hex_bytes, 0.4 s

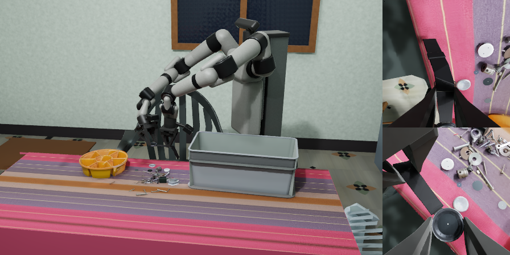R -179 729 1794, 38 78 -50, -81 1 -59, 34. L -102 729 1770, -7 100 2, -28 0 -96, 19. Camera 829, 0 34 94, 100 0 0

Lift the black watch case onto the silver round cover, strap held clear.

82D8AF8B98447F8799BC18128BE8547F27F5779EB7
